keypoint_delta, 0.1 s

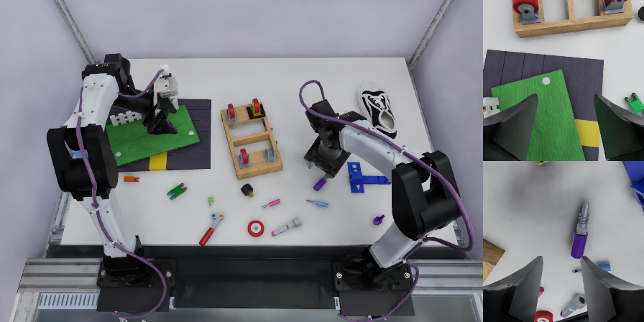R 205 889 462, 12 96 24, 79 6 -61, 45. L -203 794 572, 82 57 11, 13 1 -99, 66. Camera 955, -2 88 48, 100 2 0

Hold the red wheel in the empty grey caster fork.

R513503496493508478493503465 L500500500499500504501500496
